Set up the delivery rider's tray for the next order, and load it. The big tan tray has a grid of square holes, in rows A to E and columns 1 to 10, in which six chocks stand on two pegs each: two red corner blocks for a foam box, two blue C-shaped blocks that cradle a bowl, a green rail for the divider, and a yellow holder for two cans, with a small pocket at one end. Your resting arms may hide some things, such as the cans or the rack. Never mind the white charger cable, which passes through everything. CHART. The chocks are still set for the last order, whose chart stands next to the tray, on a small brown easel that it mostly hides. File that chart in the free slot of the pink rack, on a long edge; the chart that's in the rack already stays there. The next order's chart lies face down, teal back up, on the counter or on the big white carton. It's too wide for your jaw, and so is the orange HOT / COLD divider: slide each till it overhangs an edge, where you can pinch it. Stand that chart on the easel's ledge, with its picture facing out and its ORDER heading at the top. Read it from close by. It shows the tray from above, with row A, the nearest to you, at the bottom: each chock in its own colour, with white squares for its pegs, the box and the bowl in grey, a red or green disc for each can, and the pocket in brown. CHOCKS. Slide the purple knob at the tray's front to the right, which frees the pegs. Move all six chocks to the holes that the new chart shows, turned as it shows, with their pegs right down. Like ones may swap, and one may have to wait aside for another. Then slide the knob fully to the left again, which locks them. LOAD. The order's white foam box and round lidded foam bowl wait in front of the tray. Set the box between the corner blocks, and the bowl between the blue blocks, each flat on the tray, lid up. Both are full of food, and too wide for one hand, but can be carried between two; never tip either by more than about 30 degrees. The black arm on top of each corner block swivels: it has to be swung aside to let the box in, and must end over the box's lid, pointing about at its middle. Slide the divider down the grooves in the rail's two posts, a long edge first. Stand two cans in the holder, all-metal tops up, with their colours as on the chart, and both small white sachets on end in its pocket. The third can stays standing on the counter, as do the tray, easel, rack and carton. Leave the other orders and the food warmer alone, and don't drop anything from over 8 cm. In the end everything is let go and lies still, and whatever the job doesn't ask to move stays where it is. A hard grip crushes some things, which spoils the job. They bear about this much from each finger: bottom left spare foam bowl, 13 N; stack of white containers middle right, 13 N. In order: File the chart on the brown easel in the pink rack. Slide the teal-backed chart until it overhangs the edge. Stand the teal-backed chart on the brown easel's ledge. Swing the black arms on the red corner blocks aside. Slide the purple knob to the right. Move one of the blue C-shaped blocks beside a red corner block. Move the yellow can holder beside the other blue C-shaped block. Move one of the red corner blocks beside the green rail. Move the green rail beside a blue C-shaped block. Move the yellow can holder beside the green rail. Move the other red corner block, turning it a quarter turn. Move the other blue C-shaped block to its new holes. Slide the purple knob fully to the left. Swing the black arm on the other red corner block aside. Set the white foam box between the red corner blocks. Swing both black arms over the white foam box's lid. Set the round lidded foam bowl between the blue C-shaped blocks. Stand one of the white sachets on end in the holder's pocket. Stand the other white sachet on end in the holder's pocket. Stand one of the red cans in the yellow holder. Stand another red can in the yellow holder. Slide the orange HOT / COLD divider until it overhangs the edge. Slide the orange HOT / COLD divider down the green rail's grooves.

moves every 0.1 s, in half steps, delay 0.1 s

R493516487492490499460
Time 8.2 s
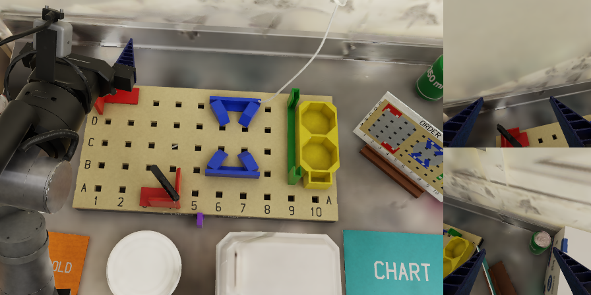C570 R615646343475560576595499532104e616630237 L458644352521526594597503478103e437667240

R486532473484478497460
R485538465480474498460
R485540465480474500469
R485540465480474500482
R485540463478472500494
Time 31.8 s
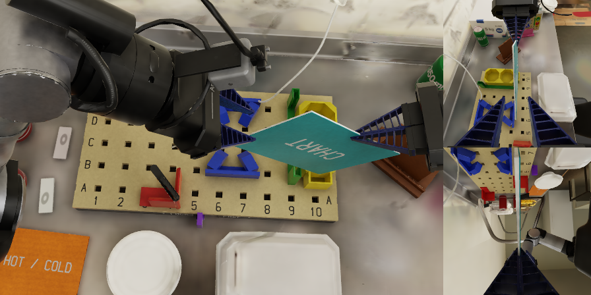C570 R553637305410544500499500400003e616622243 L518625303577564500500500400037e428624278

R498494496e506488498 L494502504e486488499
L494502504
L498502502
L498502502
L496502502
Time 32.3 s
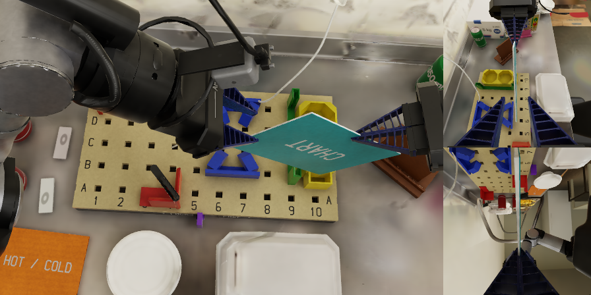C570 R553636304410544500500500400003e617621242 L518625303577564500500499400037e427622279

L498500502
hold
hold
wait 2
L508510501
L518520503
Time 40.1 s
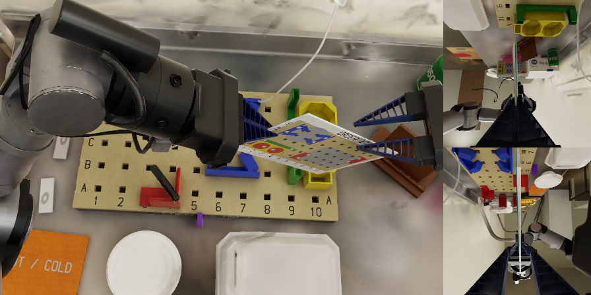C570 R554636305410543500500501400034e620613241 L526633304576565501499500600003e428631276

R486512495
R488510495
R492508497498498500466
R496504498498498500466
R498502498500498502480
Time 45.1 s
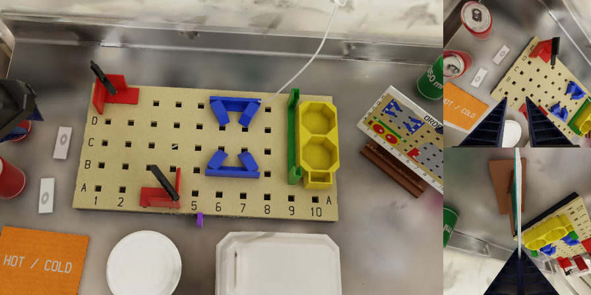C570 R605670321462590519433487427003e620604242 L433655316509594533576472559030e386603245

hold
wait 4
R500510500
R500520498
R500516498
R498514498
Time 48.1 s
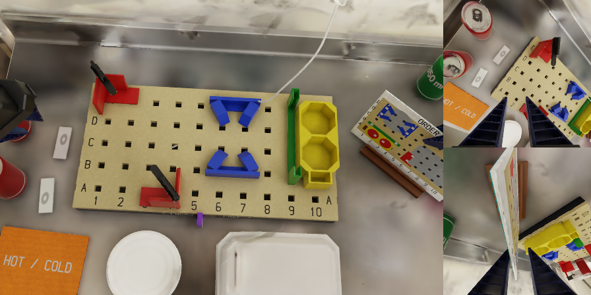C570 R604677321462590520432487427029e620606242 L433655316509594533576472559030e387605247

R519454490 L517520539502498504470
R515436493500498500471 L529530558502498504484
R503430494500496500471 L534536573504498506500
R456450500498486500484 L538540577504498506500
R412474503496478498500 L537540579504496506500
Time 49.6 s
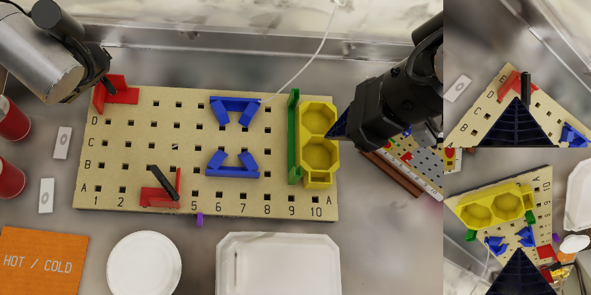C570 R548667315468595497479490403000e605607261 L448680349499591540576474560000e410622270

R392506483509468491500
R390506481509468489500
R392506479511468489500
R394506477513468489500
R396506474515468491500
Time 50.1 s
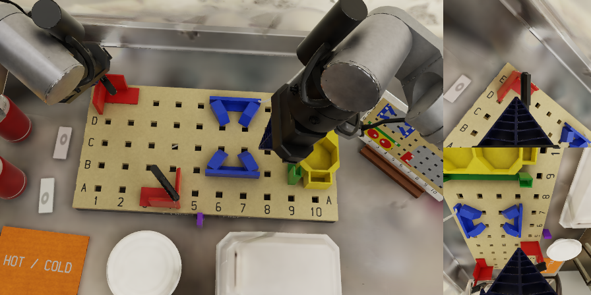C570 R521670311478598498506499400000e589609271 L448680349499591541576474560000e410622270

R393506473515468491500
R395508470517468491500
R395508468519468490500
R397506466519468492500
R399506464519468492500e409506511
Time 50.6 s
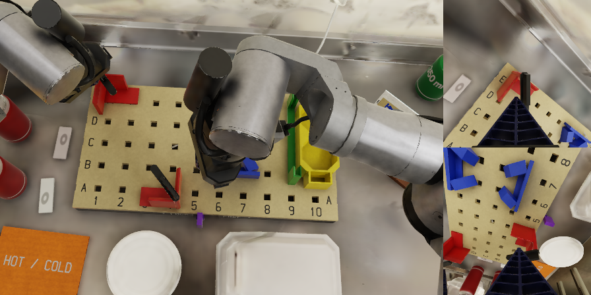C570 R494672303485598509534514407000e570609278 L448680349499591541576474560000e410622270

R417514471517472493500e422510506
R432520473514478495500
R465536489508490497500
R488548495
R502534500
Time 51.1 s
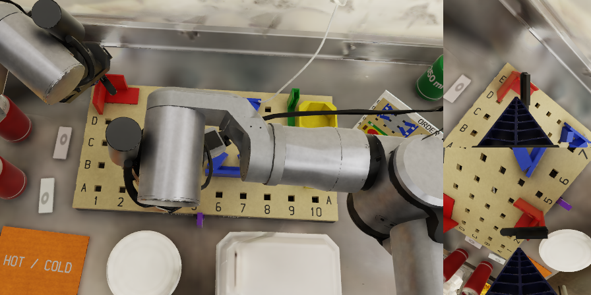C570 R480679299486598517548521415000e557611279 L448680349499591541576474560000e410622270

R500510498
hold
hold
R507500511 L513500507
R516498521 L525498516
R522498524 L526498520
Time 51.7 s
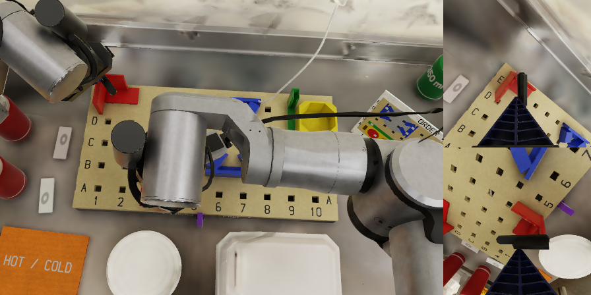C570 R481680300486598516549521415000e558613279 L450680351499591541576474560000e412622271

R518500521 L518500519
R516500519 L513500517
R511500511 L509500509
R511500507 L505500510
R514502503 L503500512
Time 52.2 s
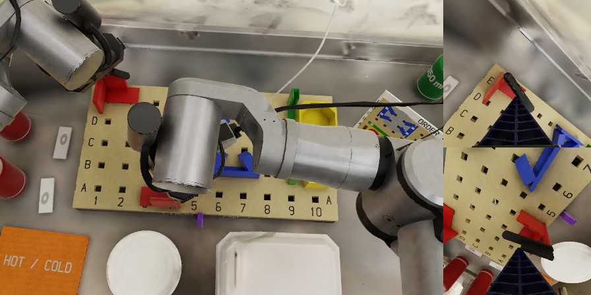C570 R484680303486598516548521415000e561612279 L453680354499591541576474560000e417621274

R516500501 L501500514
R516500501 L501500516
R516502501 L501500516
R512502499 L501500510
R506500500
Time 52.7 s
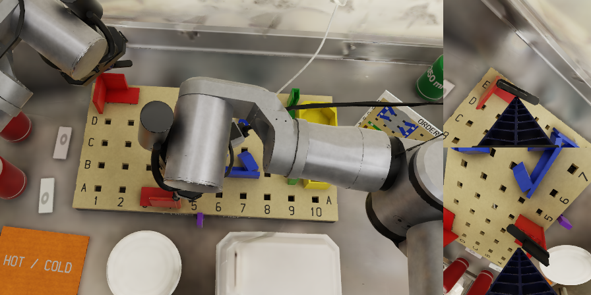C570 R487680303486598516548521415000e563612279 L454680358499591540576474560000e419621276

hold
hold
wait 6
R496476500 L498476494500498498500
R490450501 L497450490
R494444495504484498522 L483444463
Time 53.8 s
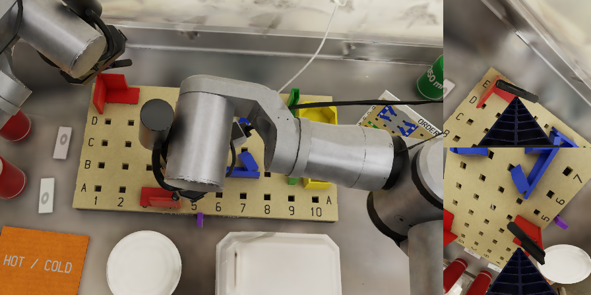C570 R488676303487598516548520415000e563611279 L453675357499591540575474561000e416619274

R503454484507470493522 L471452438498502496500
R510476479509466489515 L457464417494504497500
R510492477509464489500 L457464411496502494500
R514504473507464489500 L454464407496502494500
R514508473507464487500 L452464406494504495500
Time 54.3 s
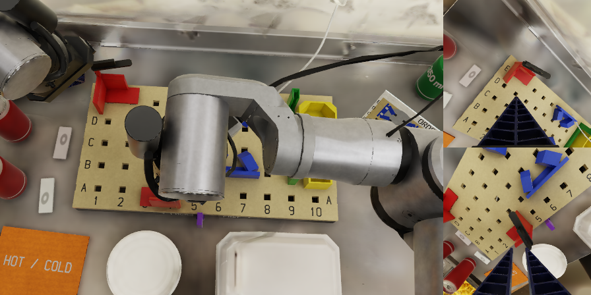C570 R490671298491598518573519435021e563606279 L444664337504592538575472560000e401613264

R514510473509464487500 L452464408494504497500
R512510475509464487500 L452466410494502497500
R514512475507464487500 L460472423
R514514475505464488500 L467476438498502498500
R514522475505464488500 L483490463
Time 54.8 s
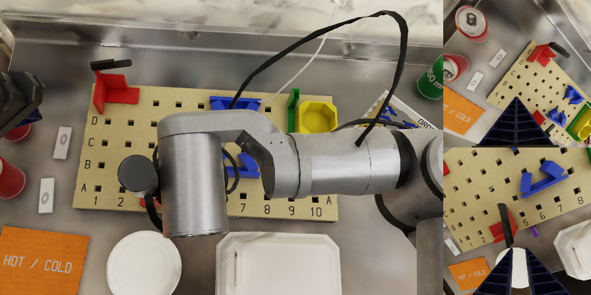C570 R495674291496597522592512464021e563605279 L433655317509594534575471559000e388605248

R514528475507464485500e492488501 L493498489
R514544473505464486500e490496501 L500502496
R512554473505464486500 L500502496e500488498
R506566477501476492500 L500502496e498488496
R503570482500486496500 L500502496
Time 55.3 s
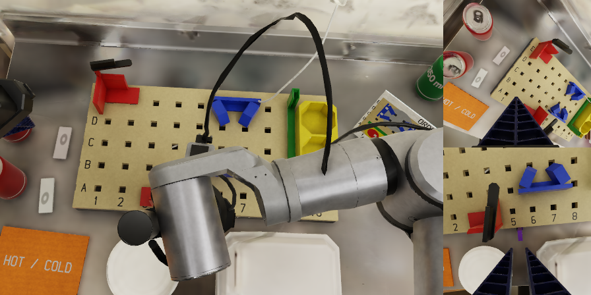C570 R498686285500597526600502492021e561606279 L432655316509594534575472559000e386602244

R501542490500492498500
R498514494
R494500498
R496500498
R496500498
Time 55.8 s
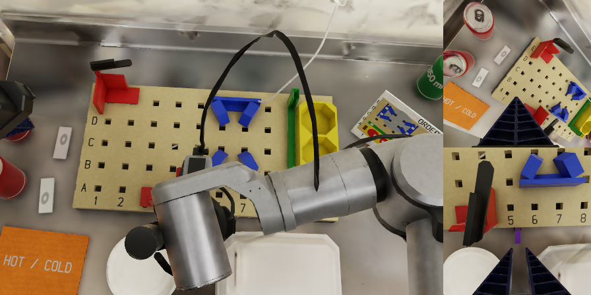C570 R499691284501597526600501496021e561610279 L433655315509594534575472559000e386602244

R496500498
R496500498
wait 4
R500522506
R501542512
R505554512498502498500
R505548512
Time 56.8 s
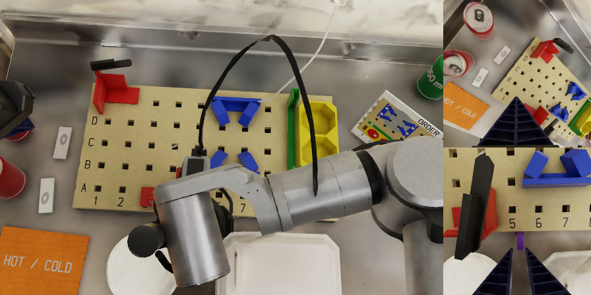C570 R498698286500597526600501496021e561612279 L433655315509594534575472559000e386602244

R505530508
R514514503
R522506500
R528504500
R524502498
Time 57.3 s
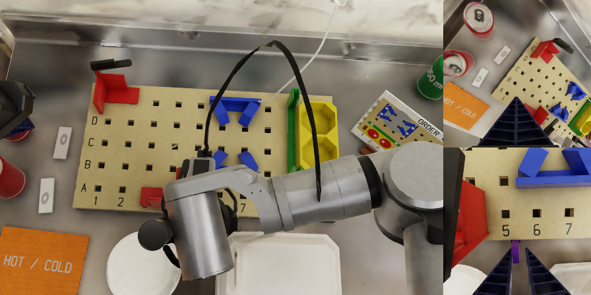C570 R501702287500597526600501496021e563615278 L433655315509594534575472559000e386602244

R522502498
R514502499
R514502501
R518502501
R520502500e516510497
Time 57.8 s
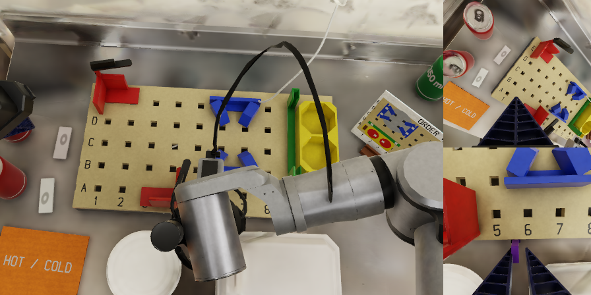C570 R505702287500597526600501496021e566615278 L433655315509594534575472559000e386602244

R518502501e514510497
R512502499
R510502501
R510502501
R510502501
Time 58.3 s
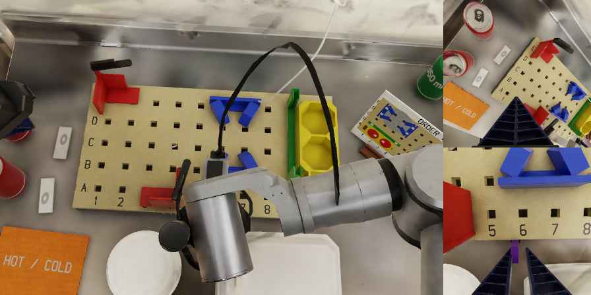C570 R506702287499597526600502496023e568615278 L433655315509594534575472559000e387603247

R510502501
R510502501
R508502501
R508502501
R508502499
R508502499
R508502501
R508502501
R508502499
R502502500 L526508498498520506524
R494502500 L552516496497542510524
R496476494 L576524494497558514517
R495448488 L582526495497564516500
R514436501502504502500 L588526495497566514500
R535438513502508504500 L584526495499564514500e547510558
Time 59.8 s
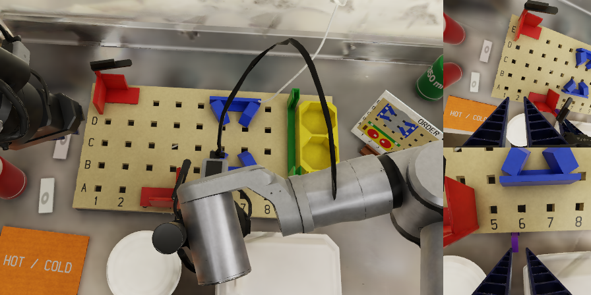C570 R507694285501597525600500494022e571612277 L451661314512596526598484514024e395609258

R561442531505512508500 L584528495499566512500e549502554
R576444542505516510500 L584528495499566512500
R582448543503518512500e603480461 L584528495499566510500
R580448544503516512500e599484454 L582526495499566510500
R584450543503518512500 L582526495501564508500e562500541
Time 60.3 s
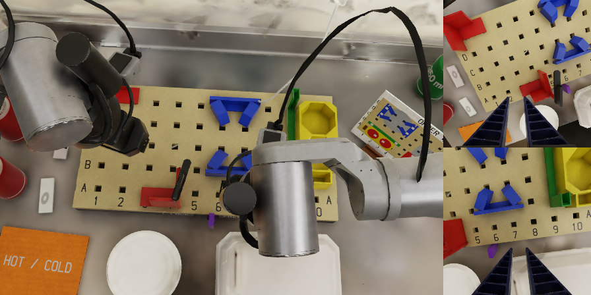C570 R528681295498596527598507480022e592603270 L473668312516597516588494453024e409612271

R582448545503518512500 L584528495500566506500e561496537
R584448545503518512500 L582528495500566506500
R584448547505520512500 L584528495502566504500
R586448549505520510500 L584530495502566502500
R584448549503518512500 L582532495502566502500
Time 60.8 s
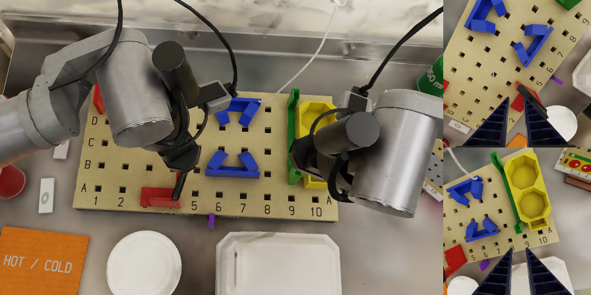C570 R551668306494595530592517465022e610596255 L495675310519598506542498409024e426615280

R586448551503520512500 L580546497504564502500
R588448551503520512500e527490458 L580558497504562500500
R572454544503516510500e518496470 L556564495502542500500
R561462535503516508500 L530564500500522500500
R532480519502508504500 L510540499498510500500
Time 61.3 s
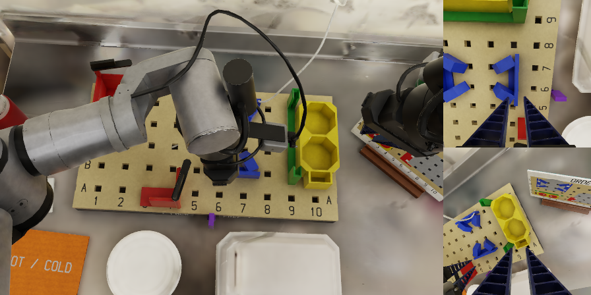C570 R571656316490594532584525452022e617592246 L512689309521598500497501400024e441620282

R509492509 L500514500
R496498502
R496498502
R496498504
R496498504
R496498502
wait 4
L504518500
L506530500
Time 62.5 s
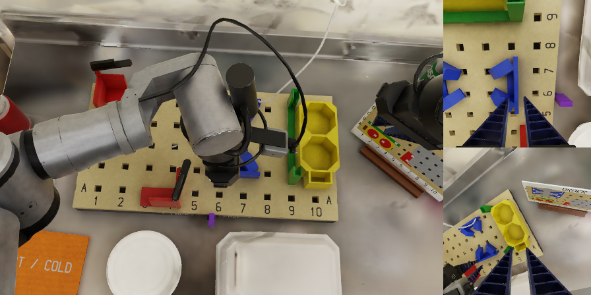C570 R572655317490594533584525452022e618591245 L512692309522598499496500400024e442622282

L506534498
L502520500
L502516498
L502516500
L502518498
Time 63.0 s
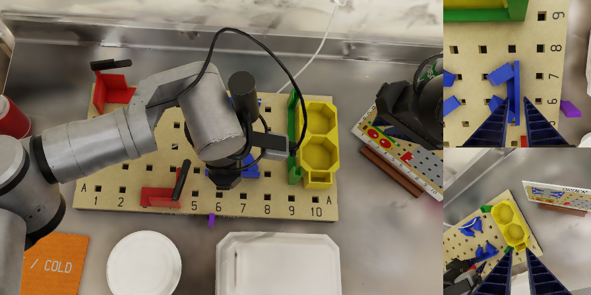C570 R572655317490594533584525452022e618591245 L514697309521598499496500400024e444625281

L502518500
L502518498
L502516498
L502514498
L500508498502500502476
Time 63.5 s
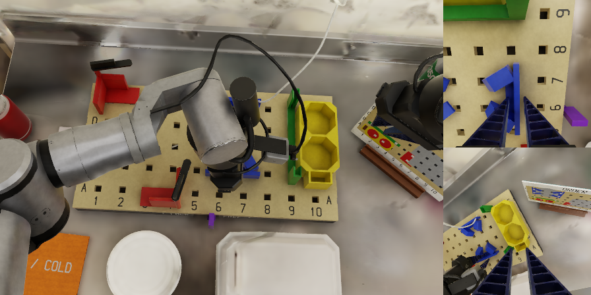C570 R572655317490594533584525452022e618591245 L514701309521598499496500400024e445626281

L500504500502500502476
L500500498500502500489
L500500500500500500493
L500500500500500500493
L500502500500500500493
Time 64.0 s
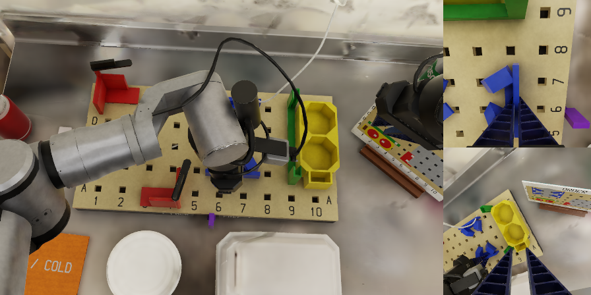C570 R572655317490594533584525452022e618591245 L514701309521598500496500400008e445626281

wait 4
L502490502
L504478504
L504466504
L504460502
L502452504
L500446504500498500493
L486464521500472500493
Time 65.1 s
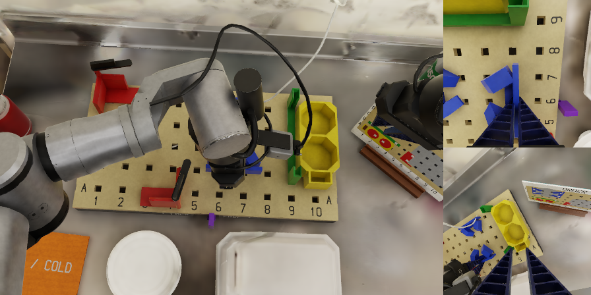C570 R572655317490594533584525452022e618591245 L514692310520598499497500400008e444622282

L473482538502450500493
L462494547502442500493
L464494545500440498493
L462494547500438500493
L460494549502438500493e494510497
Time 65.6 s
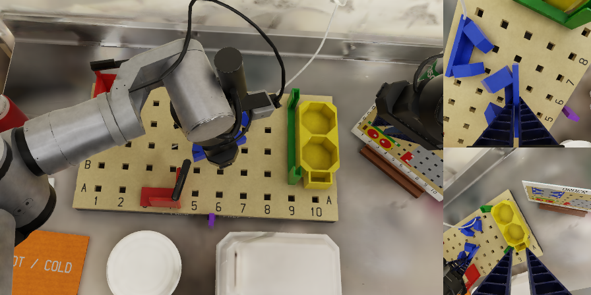C570 R572655317490594533584525452022e618591245 L506690321518598510549500413008e441621282

L460494549502438500493e496512496
L462496545500438498493
L464496545500438498493
L462496547500438500493
L462498547500438500493
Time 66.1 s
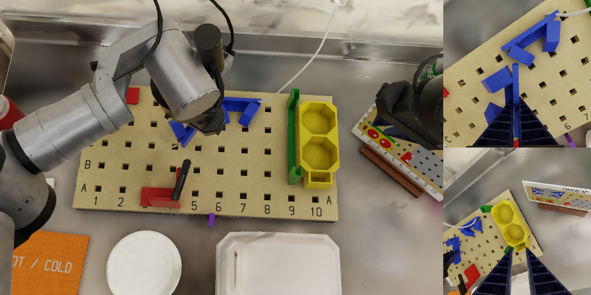C570 R572655317490594533584525452022e618591245 L495689333509598519589501455008e441622282

L462498547500438500493
L465514541500448500493
L475526534500456500493
L487518517500476498493
L497502506
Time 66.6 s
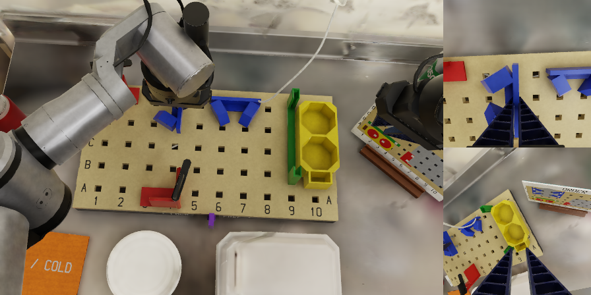C570 R572655317490594533584525452022e618591245 L488693342501598521600500496008e445622282

hold
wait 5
L500506496
L498514494
L496518496
L496516498
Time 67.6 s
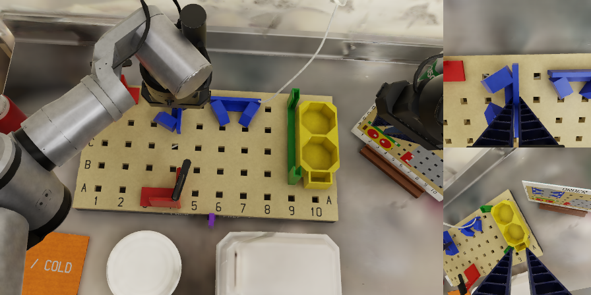C570 R572655317490594533584525452022e618591245 L488695342502598521600499496008e444623282

L498518498
L498520496
L498516496
L498516496
L498518498
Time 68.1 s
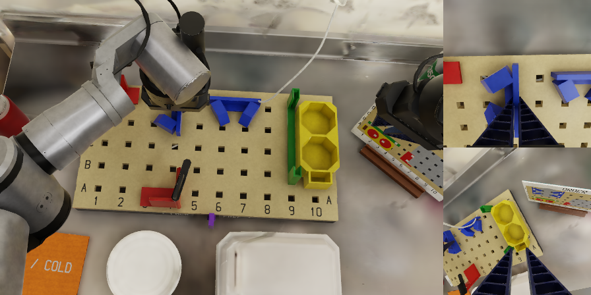C570 R572655317490594533584525452022e618591245 L488698342502598522600499496008e444625281

L498520498
L500520498
L500516498
L498510498
L498506498
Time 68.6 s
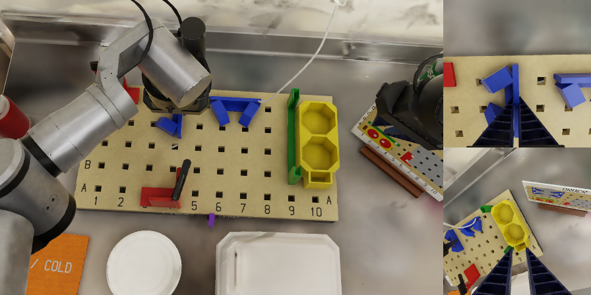C570 R572655317490594533584525452022e618591245 L488701342502598522600499496008e445626281

L498504498
L498504498
L498504498
L498504498
L498504498
L498504498
L498504498
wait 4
L498504498498500502517
L498504498498500502517
L498500500500500502513
L494502500
L494502498
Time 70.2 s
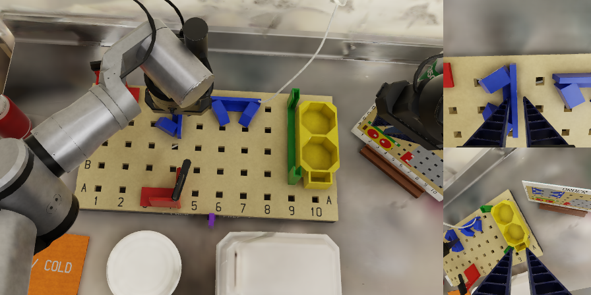C570 R572655317490594533584525452022e618591245 L488701342501598522600500496023e446626281

L494502498
L494502498
L496502498
hold
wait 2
R491524507494490497540 L498474494
